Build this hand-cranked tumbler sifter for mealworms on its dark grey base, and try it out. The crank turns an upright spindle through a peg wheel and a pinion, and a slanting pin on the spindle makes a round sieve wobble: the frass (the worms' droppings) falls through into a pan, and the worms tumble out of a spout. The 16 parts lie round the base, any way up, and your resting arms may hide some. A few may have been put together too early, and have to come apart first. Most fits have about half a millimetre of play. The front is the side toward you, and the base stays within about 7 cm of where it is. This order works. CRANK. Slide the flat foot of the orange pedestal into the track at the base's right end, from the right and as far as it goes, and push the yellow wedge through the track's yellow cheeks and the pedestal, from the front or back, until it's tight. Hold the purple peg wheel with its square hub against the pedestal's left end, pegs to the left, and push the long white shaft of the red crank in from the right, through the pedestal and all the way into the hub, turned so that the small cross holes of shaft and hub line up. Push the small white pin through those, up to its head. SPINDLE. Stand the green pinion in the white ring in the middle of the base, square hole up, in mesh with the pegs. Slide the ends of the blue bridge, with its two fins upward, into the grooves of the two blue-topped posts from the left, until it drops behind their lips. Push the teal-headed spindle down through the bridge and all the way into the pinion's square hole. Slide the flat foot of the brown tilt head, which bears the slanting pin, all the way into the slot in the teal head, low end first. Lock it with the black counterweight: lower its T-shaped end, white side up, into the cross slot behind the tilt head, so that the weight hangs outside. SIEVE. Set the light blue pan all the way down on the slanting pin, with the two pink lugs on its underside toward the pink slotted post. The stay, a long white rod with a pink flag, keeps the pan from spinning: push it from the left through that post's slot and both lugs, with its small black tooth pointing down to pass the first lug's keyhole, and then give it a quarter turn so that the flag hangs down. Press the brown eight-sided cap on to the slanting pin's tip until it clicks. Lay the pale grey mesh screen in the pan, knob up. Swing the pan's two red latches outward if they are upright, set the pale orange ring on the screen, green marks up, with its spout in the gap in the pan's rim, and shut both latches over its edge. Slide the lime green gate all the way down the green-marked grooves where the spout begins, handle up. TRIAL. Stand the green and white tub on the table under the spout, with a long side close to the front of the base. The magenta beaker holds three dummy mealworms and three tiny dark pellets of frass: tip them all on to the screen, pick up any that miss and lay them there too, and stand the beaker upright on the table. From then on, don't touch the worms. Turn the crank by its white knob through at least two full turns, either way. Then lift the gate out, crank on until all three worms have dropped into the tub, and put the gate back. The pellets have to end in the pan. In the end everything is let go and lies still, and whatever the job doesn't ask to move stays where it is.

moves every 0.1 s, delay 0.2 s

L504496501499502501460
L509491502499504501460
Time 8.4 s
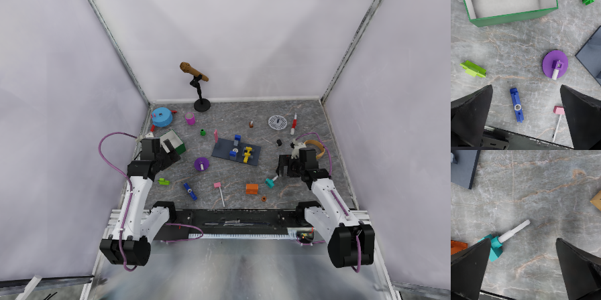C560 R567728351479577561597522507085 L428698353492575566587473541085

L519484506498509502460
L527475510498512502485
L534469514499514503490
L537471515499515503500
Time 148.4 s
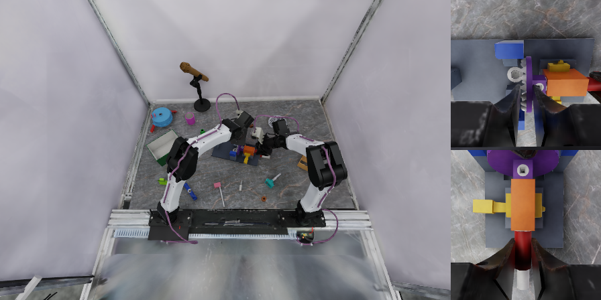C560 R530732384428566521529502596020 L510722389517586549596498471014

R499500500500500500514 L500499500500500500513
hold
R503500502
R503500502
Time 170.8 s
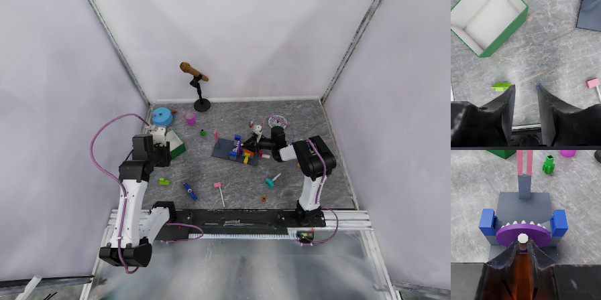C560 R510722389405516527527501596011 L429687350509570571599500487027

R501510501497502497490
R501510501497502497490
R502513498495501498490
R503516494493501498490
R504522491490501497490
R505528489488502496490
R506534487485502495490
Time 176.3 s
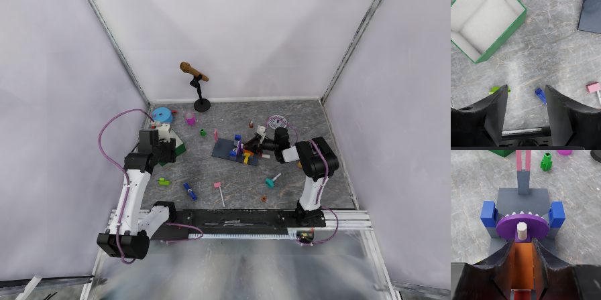C560 R515721389406516529529500596023 L431691357509574567599500487046

R522491492495506497500 L515497548507495498500
R524488494494509497500 L518502551505495498500
R524487494492511496500 L519501552506494498500
R523489493490513496500 L519498553508494498500
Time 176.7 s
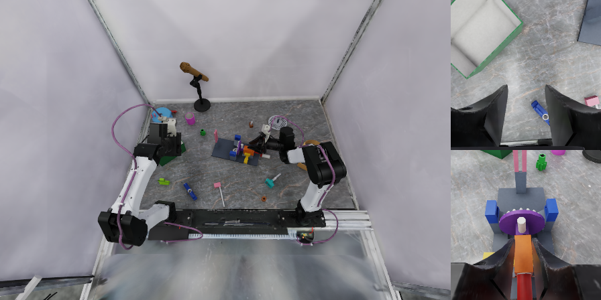C560 R521717387407517533534501594023 L435697367507576565599499489046

R518495494489511496500 L515492543509494497500
R519499493488512496500 L515493543509494497500
R520501492487513496500 L517495543508493498500
R524500491486515496500 L521499549508493498500
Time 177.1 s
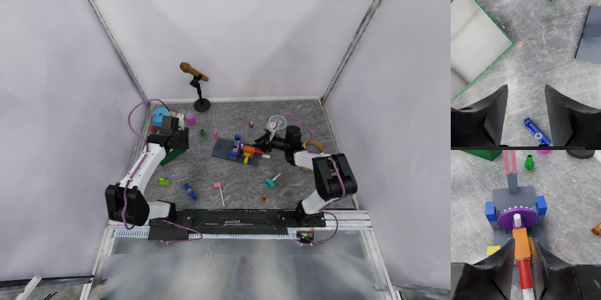C560 R527710386411520542543502590023 L440703377505577563600499493046

R520499492488513496500 L518498541507495498500
R521497493489514496500 L517499540507494498500
R522498493488514496500 L517498541508493498500
R525497492487516496500 L521501548508493498500
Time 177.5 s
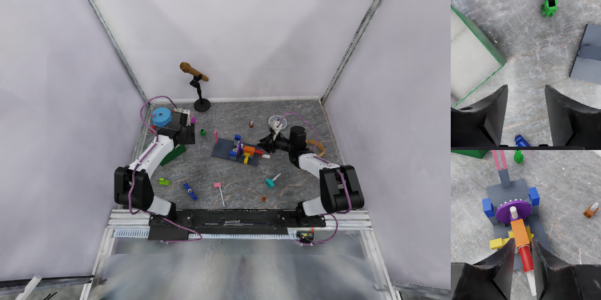C560 R533707384418525551554506584023 L445708387503578563600499496046

R521497494490513497500 L519500540507494498500
R522495493490514496500 L518503538506493498500
R523494493490515496500 L518502539507492498500
R527491492489517495500 L521505545508492498500
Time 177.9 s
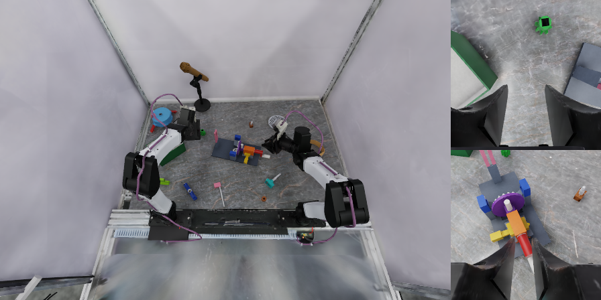C560 R539705382426531559564510576023 L450714396500578563600500501046

R533485489489520495500 L522511546507492498500
R538482486488523494500 L521514544506492499500
R530485489490519495500 L516504535507493499500
R532486485489519494500 L513498530507494499500
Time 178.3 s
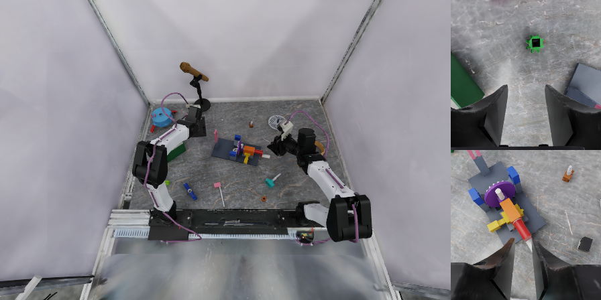C560 R547703378437540567576512564023 L455721405497577563600500506046

R533488481487520494500 L511494525507494498500
R530491484489518495500 L509490523507495498500
R531485480490519494500 L505493514505497499500
R533484477490519494500 L501495504502499500500
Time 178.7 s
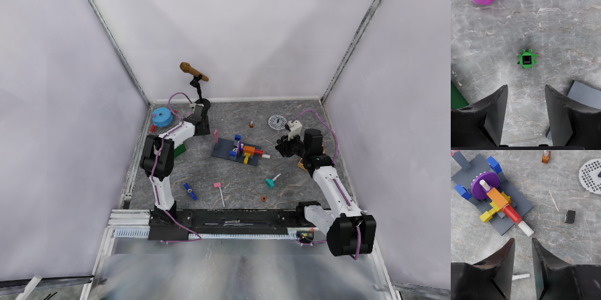C560 R556699372452548573587512548023 L458726411494577564599500510046

R530485479490518494500 L500494501
R532482476490519494500 L500494501
R531482472490519494500 L500494501
R529484473490517494500 L500494501
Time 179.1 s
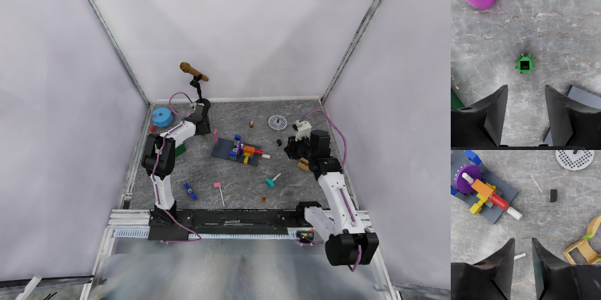C560 R565695366468555577594510532023 L458726412494577564599499511046

R528484473491516495500 L500494501
R524486475492514495500 L500494501
R521488478492513496500 L500495501
R516489482494510496500 L500495501
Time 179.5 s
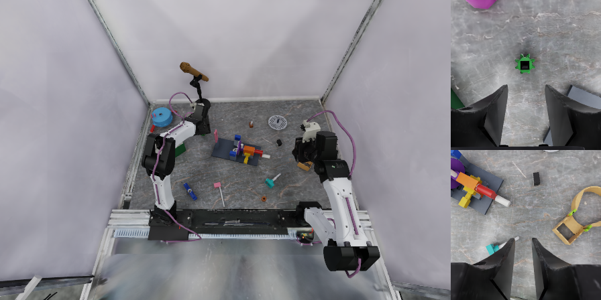C560 R573691358482562577598506518023 L458726412494577564599499511046

R514489485495508497500 L500494502
R512489487496507497500 L501494502
R511488489497507498500 L501494502
R508488492499505498500 L501494501
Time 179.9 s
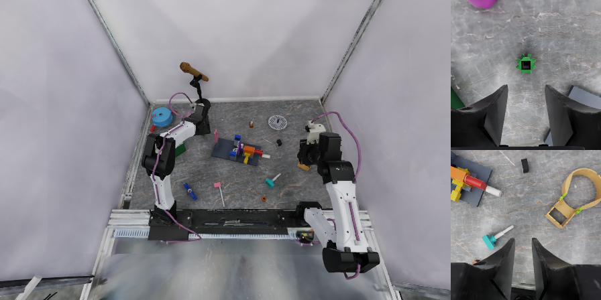C560 R577689353491566574599504509023 L458727412493577564599500511046

R506493495498503498500 L502495501
R504497497498502498500 L501495501
R503499499497501498500 L501497501
R502501500497500498500
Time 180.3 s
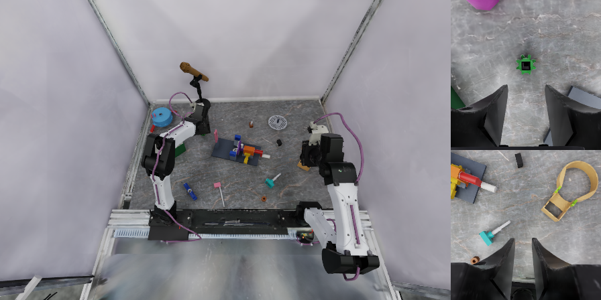C560 R579688350494568573600502506023 L458726413493576565599500511046

R502501500497500499500
R502500500
R502499500
hold
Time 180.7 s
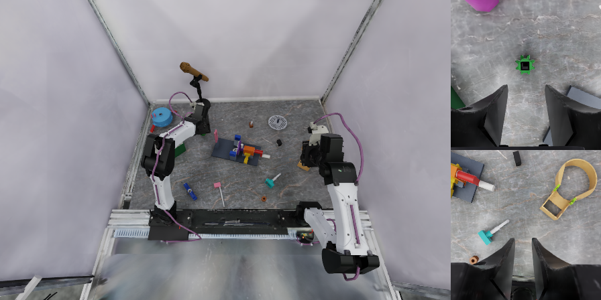C560 R579688350495568573600502505023 L458725413493576565599499511046

hold
L497504504499501499500
R501498500 L495509508
R501496500 L494513512
R501494500 L496517515
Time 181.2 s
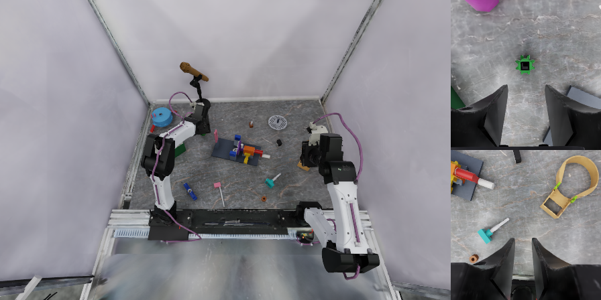C560 R579689350495570571600502505023 L458725413493575565599499511046

R501495500 L495521516
R501497500 L497524515497502500500
L498520512497503500500
L499517511498503500500
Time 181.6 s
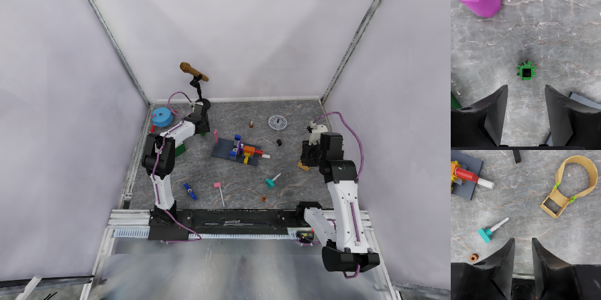C560 R579688350495570571600502505023 L457727415493575566599499512046

L499515512498503500500
L499516513
L498518513498502500500
L499517509498501500500
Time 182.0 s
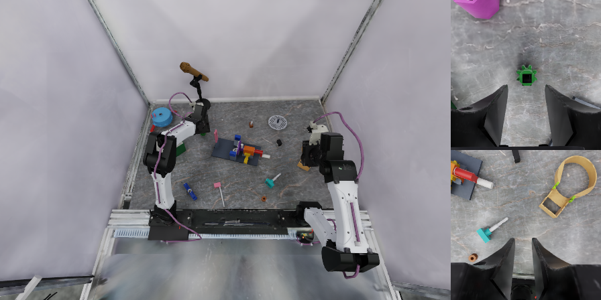C560 R580688350496570571600501505023 L457729417493575566599499512046

L499514507498500500500
L500512506
L500511506
L499511506
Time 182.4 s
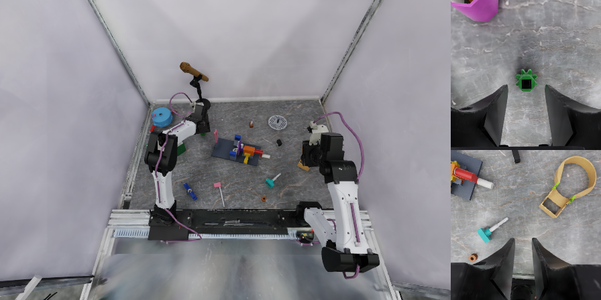C560 R580688350496570571600501505023 L457730418493575566599499512046

L499512506
L499512506
L499512504
L498508501
L499502501
L500498501
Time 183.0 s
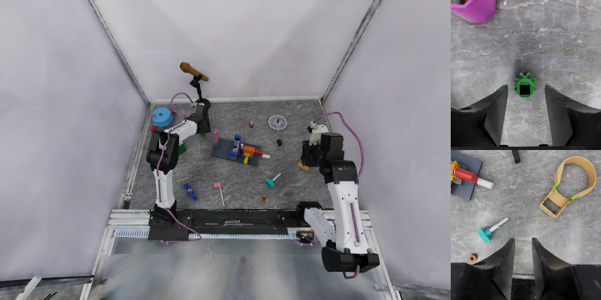C560 R580688350496570571600501505023 L457733419493576565599500512046

L501498501
hold
hold
L500499500500500500460
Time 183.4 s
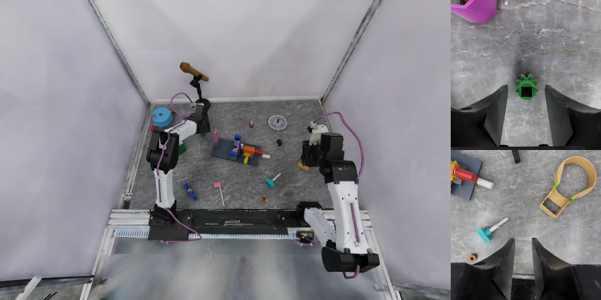C560 R580688350496570571600501505023 L457733420493576565599499512046

L500499500500500500460
L500499500500500500466
L500499500500500500481
L500499500500500500481
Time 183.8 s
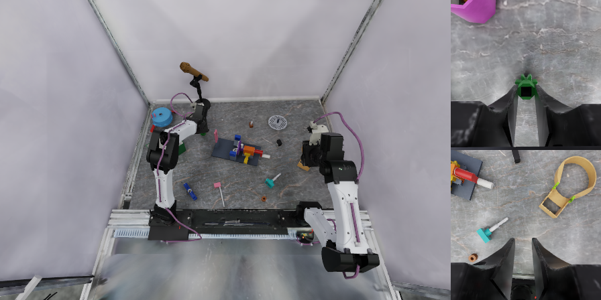C560 R580688350496570571600501505023 L457733420493576565599499512019

L500499500500500500481
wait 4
L500494498
L501487497
L505479498499502500490
L510472499499503500490
L516466502498506501490
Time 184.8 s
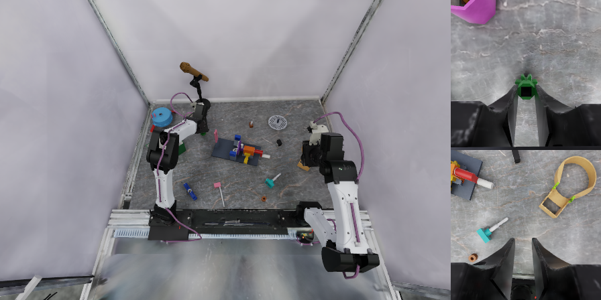C560 R580688350496570571600501505023 L457732420493576564599499512019

L520464503497508502490
L527461502494513503490
L534464499492516504490
L538472492489520506490
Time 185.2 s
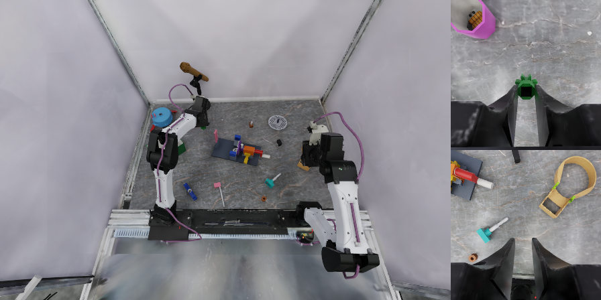C560 R580688350496570571600501505023 L460720424496575566600498509019

L538479483486523507490
L537484473484526508490
L535485468484527508490
L533489463485528508490
